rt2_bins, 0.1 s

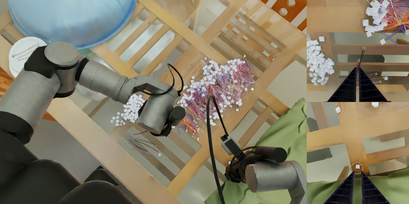R 389 -201 41, 4 19 -98, 98 -21 0, 16. L 300 88 36, -1 1 -100, 3 -100 -1, 7. Camera 200 -2 996, 17 15 -97, 67 -74 0

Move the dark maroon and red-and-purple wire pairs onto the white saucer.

0 128 128 127 128 128 128 217 127 128 126 128 128 128 255
